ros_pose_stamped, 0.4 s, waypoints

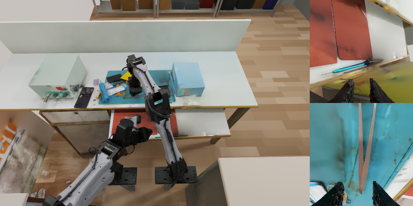R 448 77 88, 1 25 -97, -98 -21 -6, 33. L 187 -21 111, 48 -67 -57, -12 -70 71, 20. Camera -125 -43 877, 53 -1 -85, -2 -100 0
right_pose: {position: {x: 0.4478, y: 0.0771, z: 0.0885}, orientation: {x: -0.774, y: 0.621, z: 0.074, w: 0.101}}
right_gripper: {position: 0.0333}
left_pose: {position: {x: 0.1865, y: -0.0212, z: 0.1111}, orientation: {x: 0.886, y: 0.044, z: 0.250, w: 0.388}}
left_gripper: {position: 0.0198}

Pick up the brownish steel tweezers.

right_pose: {position: {x: 0.4463, y: 0.0669, z: 0.0634}, orientation: {x: -0.767, y: 0.635, z: 0.064, w: 0.061}}
right_gripper: {position: 0.0342}
left_pose: {position: {x: 0.1865, y: -0.0212, z: 0.1110}, orientation: {x: 0.887, y: 0.043, z: 0.251, w: 0.386}}
left_gripper: {position: 0.0201}
